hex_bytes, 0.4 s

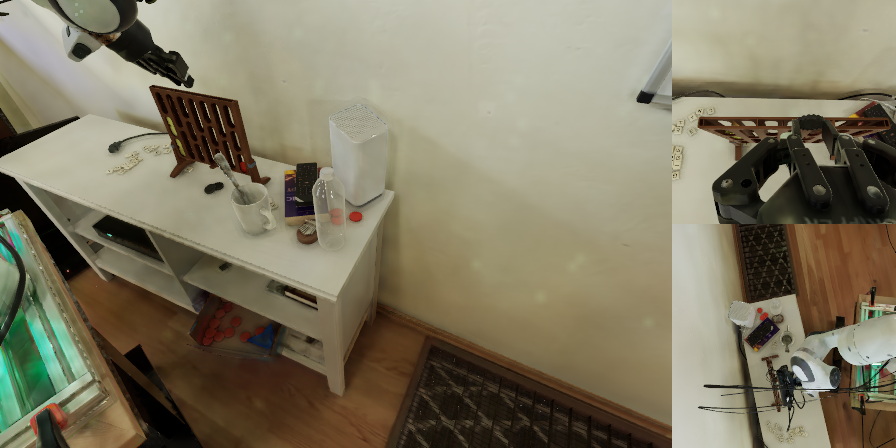R -350 285 759, 29 79 54, 90 -4 -43, 31. Camera 570, -3 70 72, 100 4 0

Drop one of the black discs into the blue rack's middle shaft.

7DF80382680C80180AFFD
